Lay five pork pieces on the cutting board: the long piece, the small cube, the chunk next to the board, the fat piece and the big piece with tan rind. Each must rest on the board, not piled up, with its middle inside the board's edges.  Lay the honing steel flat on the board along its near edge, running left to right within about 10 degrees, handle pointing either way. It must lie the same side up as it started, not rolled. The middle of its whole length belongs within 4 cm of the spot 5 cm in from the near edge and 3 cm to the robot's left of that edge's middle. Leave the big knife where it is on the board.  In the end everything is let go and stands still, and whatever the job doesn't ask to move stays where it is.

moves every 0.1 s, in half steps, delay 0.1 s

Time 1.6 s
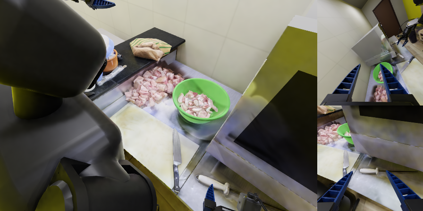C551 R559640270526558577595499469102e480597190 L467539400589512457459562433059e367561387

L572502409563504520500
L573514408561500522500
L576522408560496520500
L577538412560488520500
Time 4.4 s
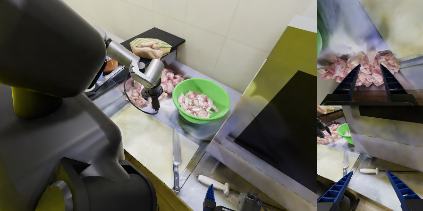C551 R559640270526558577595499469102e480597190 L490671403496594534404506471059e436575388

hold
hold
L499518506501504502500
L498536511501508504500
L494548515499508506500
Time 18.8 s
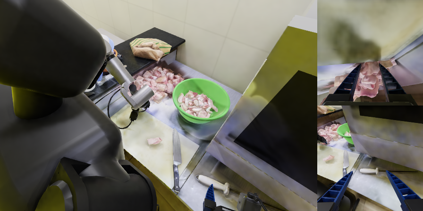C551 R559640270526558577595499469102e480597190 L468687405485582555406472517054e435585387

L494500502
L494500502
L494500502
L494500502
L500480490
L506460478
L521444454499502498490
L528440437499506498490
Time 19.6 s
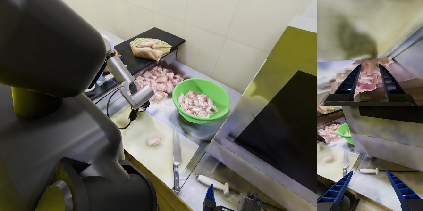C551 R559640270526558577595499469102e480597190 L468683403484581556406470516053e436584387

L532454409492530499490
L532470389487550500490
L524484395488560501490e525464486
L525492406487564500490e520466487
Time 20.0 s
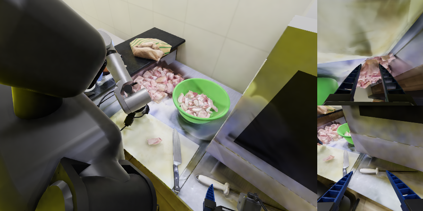C551 R559640270526558577595499469102e480597190 L472674383496585553413471539053e440578385

L518516424491546502490
L514538435496526501490
L508546457497512500490
L503542480
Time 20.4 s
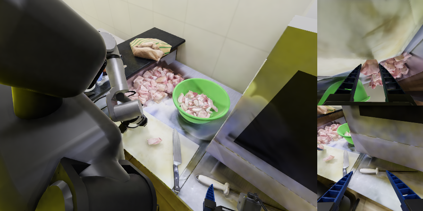C551 R559640270526558577595499469102e480597190 L476678370510587548427473563053e445577382

L504522495
L502506493
L505500496
L504500495
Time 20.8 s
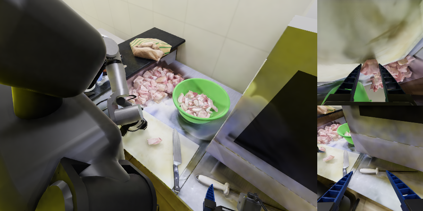C551 R559640270526558577595499469102e480597190 L476683368510587548428474564053e446581381

L504500495
L504500495
L502500496
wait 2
L502500499500500500522
L502500499500500500522
L500500500500500500518
hold
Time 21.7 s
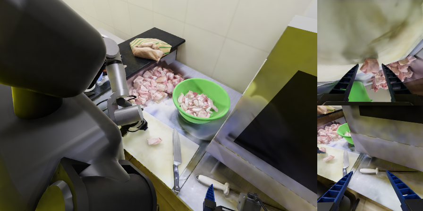C551 R559640270526558577595499469102e480597190 L476683367510588547428474564072e446581380

hold
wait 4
L500478500
L500456500500498500500
L506426511500488497500
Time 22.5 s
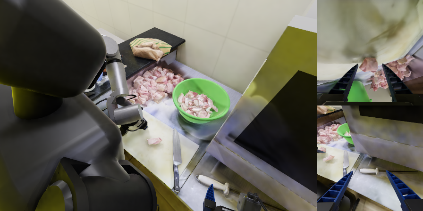C551 R559640270526558577595499469102e480597190 L475680368510588547427474564074e445579381

L505408524502480496500
L511428554503464490500
L512458579504450489500e484452509
L510476593504442489500e491464504
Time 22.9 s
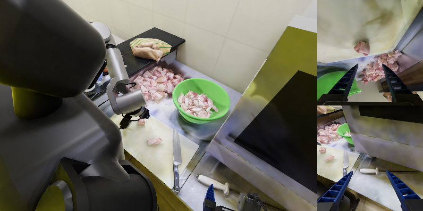C551 R559640270526558577595499469102e480597190 L476666375503587549415476546074e442570384

L512480593507444490500
L510484593507442490500
L509486588504442489500
L504492589503448490500
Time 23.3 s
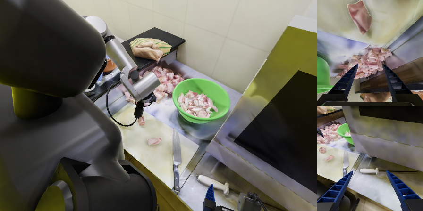C551 R559640270526558577595499469102e480597190 L478662395488585551402482506074e440566385

L503498590504454492500
L498508571502474496500
L497514550500490497500
L494510525e498500501
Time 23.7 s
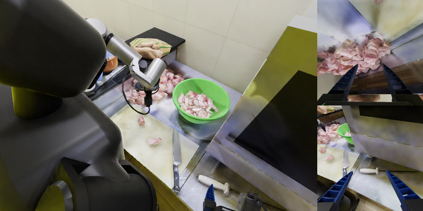C551 R559640270526558577595499469102e480597190 L479661411479585549403488480074e439568386

L494504509
hold
hold
hold
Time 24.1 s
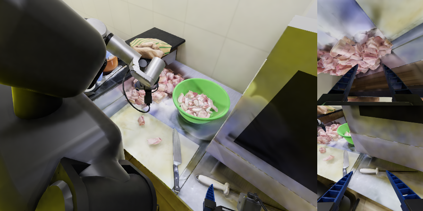C551 R559640270526558577595499469102e480597190 L478662413479585549403488479074e438569386

hold
L498518507
L492534516
L482544523
L482546523
L487538520
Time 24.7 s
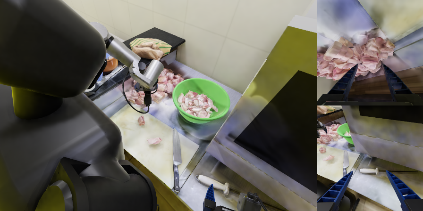C551 R559640270526558577595499469102e480597190 L477669416479585549403488479074e438572387

L489530516e491534504
L494516509e491526504
L494508502
hold
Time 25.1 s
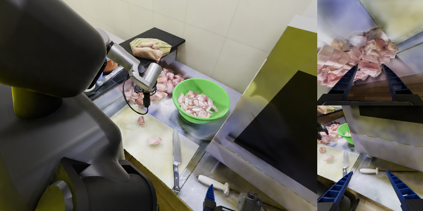C551 R559640270526558577595499469102e480597190 L475673419479585549403488479074e437577387

hold
hold
hold
hold
hold
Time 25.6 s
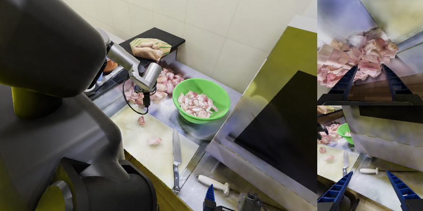C551 R559640270526558577595499469102e480597190 L475673419479585549403488479074e437577388

hold
L500500500500502500460
L500500500500502500460
L502502499498500501460
L502502499498500501460
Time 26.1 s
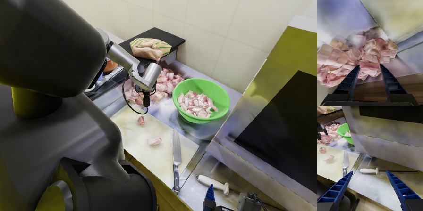C551 R559640270526558577595499469102e480597190 L475673419479585549403488480058e436577388

L502502499500500500460
L500502497500500500460
hold
hold
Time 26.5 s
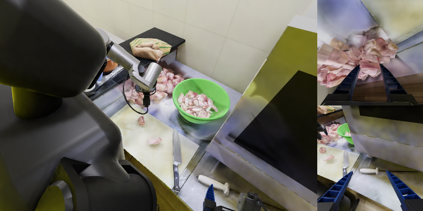C551 R559640270526558577595499469102e480597190 L475673419479585549403488479058e437577388

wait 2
L502478493
L504456489
L492438463500496500490
L478432444498492501490
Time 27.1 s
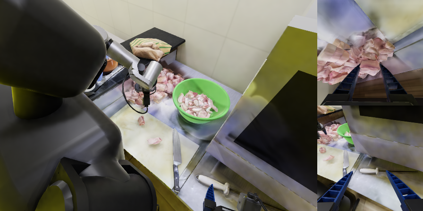C551 R559640270526558577595499469102e480597190 L475669416478585548403486479058e436574388

L461460414492482503490
L447486400489470506490
L443504390487466510490
L443512390487464510490e519494488
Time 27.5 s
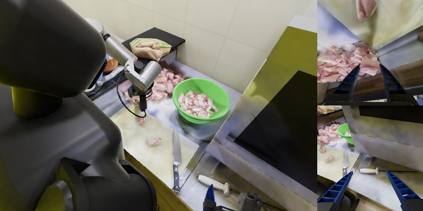C551 R559640270526558577595499469102e480597190 L465663396467587537409481463058e435569388

L448522404489470508490
L455530416490476507490
L467548440494486505490
L478558461e520522487
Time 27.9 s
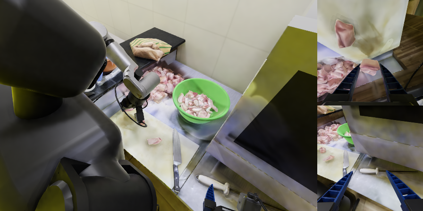C551 R559640270526558577595499469102e480597190 L455669377456587522419473447058e439572386

L486550485e519514486
L496534501
L502516506
L501504504
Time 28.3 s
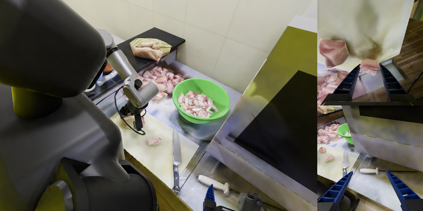C551 R559640270526558577595499469102e480597190 L453678372456587521420472447058e442576384

L499500506
L499500506
L499500506
L499500506
L499500506
L501500504
L501500504
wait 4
L500500503502500499519
L500500503502500499519
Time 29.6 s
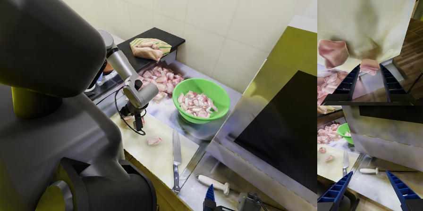C551 R559640270526558577595499469102e480597190 L453679373456587521420472447059e442576384

L500498503500500500515
L500498497
hold
hold
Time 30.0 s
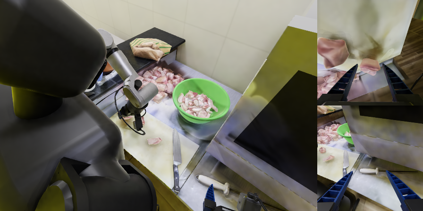C551 R559640270526558577595499469102e480597190 L453679373456587521420472447075e441576385

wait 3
L500478500
L501454502
L516436528501506502500
L527428552501510502500
L544452585503512500500
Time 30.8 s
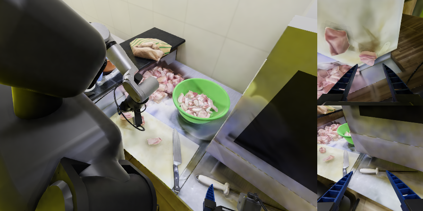C551 R559640270526558577595499469102e480597190 L453671375455586522419471449075e440571385

L552478606502516503500e510488493
L552490613504514505500e519502488
L552490609504514505500
L538504604502514503500
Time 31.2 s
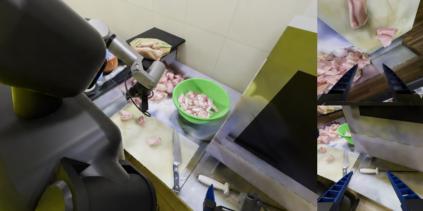C551 R559640270526558577595499469102e480597190 L464663398456585528414469459075e442568384

L524520595502512503500
L501534562502506503500
L486542531
L486528511
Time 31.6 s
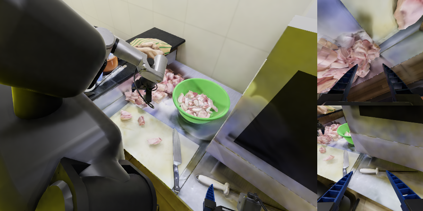C551 R559640270526558577595499469102e480597190 L468667414456584532412468465075e444574383

L494510505
hold
hold
L492518506500504500477
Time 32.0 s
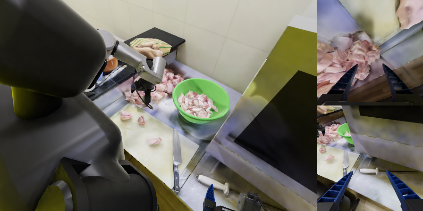C551 R559640270526558577595499469102e480597190 L466670414456584532412467465075e444576383

L484536512500506500477
L474546515498506501488
L472548516498508501500
L477538512e477538510
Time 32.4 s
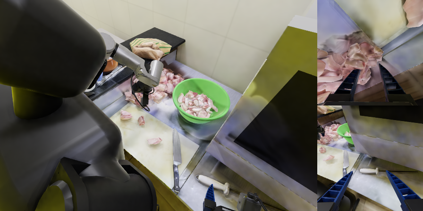C551 R559640270526558577595499469102e480597190 L464676417458584534411468468053e442579384

L482530509e480538507
L491518502
L496508498
L500504497
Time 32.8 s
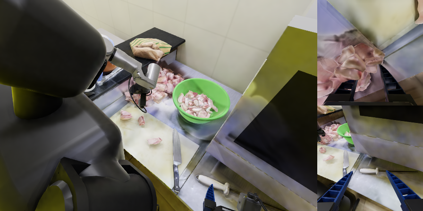C551 R559640270526558577595499469102e480597190 L461681419458584535410467470053e439584385

L500504497
L500504497
L500502497
L500502497
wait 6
L500502497500500500460
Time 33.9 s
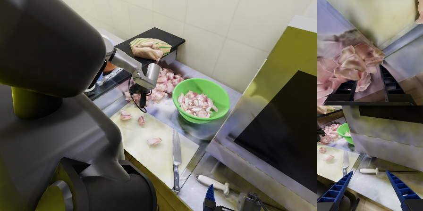C551 R559640270526558577595499469102e480597190 L461681419458584534410467470053e439584385

L500502497500500500460
L499500498500500500462
L499500498500500500467
L499500498500500500467
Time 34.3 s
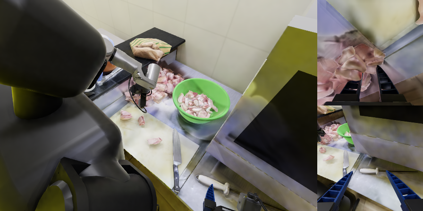C551 R559640270526558577595499469102e480597190 L461681419458584534410468470034e439584385

L499500498500500500467
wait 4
L500480497
L502458493
L500440470500502500490
L498434447502508499490
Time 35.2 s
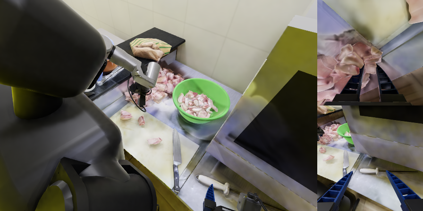C551 R559640270526558577595499469102e480597190 L460677417458584535410467470033e438581386

L487460422502530499490
L477488410502548499490
L476524428498534501490
L486540465501514502490
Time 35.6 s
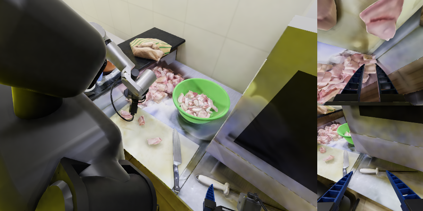C551 R559640270526558577595499469102e480597190 L458671402466584542406467488032e434572389

L494540489
L497532500
L500514510
L500502510
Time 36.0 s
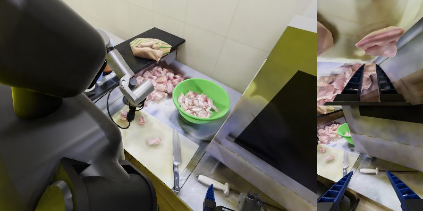C551 R559640270526558577595499469102e480597190 L456679396468584543406466495031e436577388

L503496510
L503496510
L501496512
L501496512
L502496509
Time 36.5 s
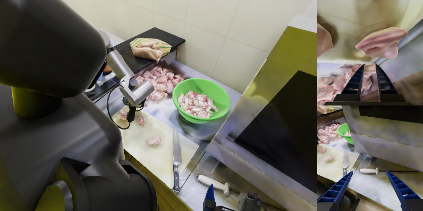C551 R559640270526558577595499469102e480597190 L456680396468584543406466495031e436578388

L502496506
L501496504
hold
hold
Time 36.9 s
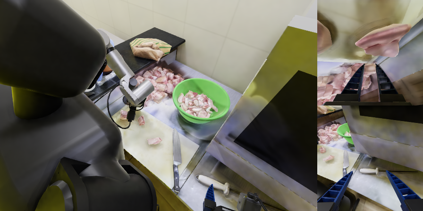C551 R559640270526558577595499469102e480597190 L456680397468584544406467494031e436578388

hold
hold
L500500500500500500530
L500500500500500500530
L500500500500500500524
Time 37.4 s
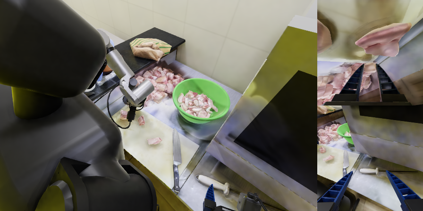C551 R559640270526558577595499469102e480597190 L456680397468584544406467494036e436577388

L500500500499500498505
hold
hold
hold
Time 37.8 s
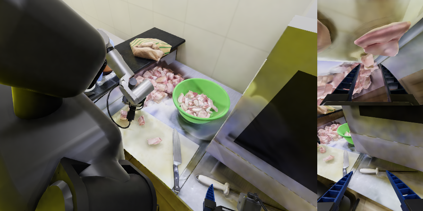C551 R559640270526558577595499469102e480597190 L456680397468584544406467494060e435576388

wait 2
L502476499502498499500
L500450500502496496500
L504412502501490492500
L505386504503486490500
L536406515509470476500
